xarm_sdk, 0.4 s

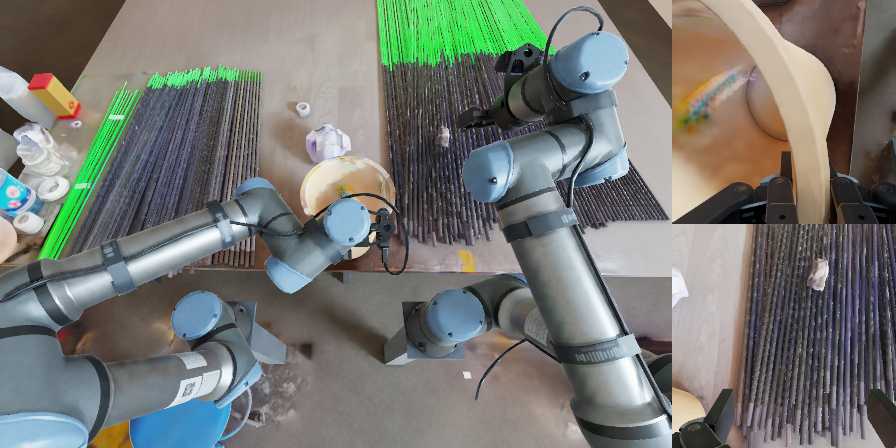R 369 -360 1250, 49 3 -87, 1 -100 -2, 88. L 198 -50 1059, 37 0 -93, -93 -1 -37, 19. Camera -155 -43 1789, 46 2 -89, 1 -100 -2
right.set_servo_cartesian([368.9, -360.1, 1250.1, -178.4, -29.2, -0.1])
right.set_gripper_position(850)
left.set_servo_cartesian([197.6, -50.1, 1058.8, -158.1, -0.2, -89.7])
left.set_gripper_position(186)

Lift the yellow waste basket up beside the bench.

left.set_servo_cartesian([198.1, -49.9, 1055.3, -158.0, 0.1, -90.0])
left.set_gripper_position(0)
